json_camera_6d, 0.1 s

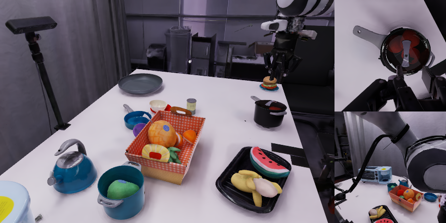R 416 -125 851, -3 91 41, 61 34 -72, 34. Camera 511, 0 -87 -50
{"arm": {"position": [0.416, -0.125, 0.851], "rotation": [0.794, -0.228, 0.564, 0.608, 0.342, -0.717], "gripper": 0.034}}

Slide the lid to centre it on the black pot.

{"done": true}
